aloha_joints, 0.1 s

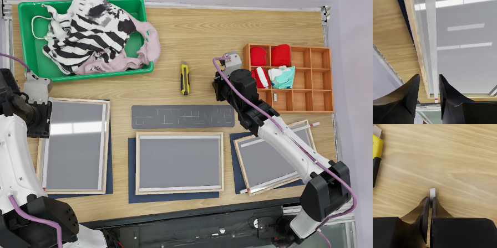R joints 27 126 88 -5 6 5, 504 -62 21, 67 24 -70, 33 -94 0, 6. L joints 24 121 99 -68 0 28, 334 474 61, -1 1 -100, -6 -100 0, 26. Camera 304 199 864, 7 -18 -98, -2 -98 18
[0.421, 2.103, 1.723, -1.182, 0.006, 0.492, 0.28, 0.476, 2.207, 1.541, -0.091, 0.102, 0.082, 0.07]

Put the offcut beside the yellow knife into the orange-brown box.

[0.421, 2.103, 1.723, -1.182, 0.006, 0.492, 0.29, 0.465, 2.136, 1.609, -0.259, 0.111, 0.093, 0.00]
